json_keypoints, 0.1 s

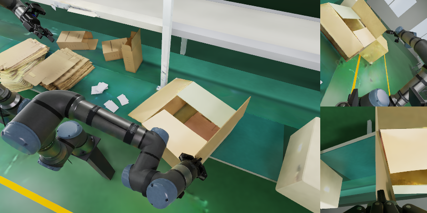R 52 -967 350, 68 -29 -67, 40 92 0, 0. L 329 -19 497, -33 -89 -32, -67 -1 74, 75. Camera -237 -911 1115, 52 22 -83, 38 -92 0
{"right": {"points": [-30.1, -931.8, 430.2, 48.0, -976.0, 350.0, 56.0, -957.7, 350.1]}, "left": {"points": [368.6, 87.4, 535.5, 296.9, -19.9, 532.5, 360.5, -18.5, 462.2]}}

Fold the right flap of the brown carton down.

{"right": {"points": [-19.7, -914.7, 424.0, 56.5, -958.4, 341.6, 64.5, -940.0, 341.6]}, "left": {"points": [368.4, 87.3, 535.5, 296.7, -19.9, 532.5, 360.7, -18.5, 462.1]}}
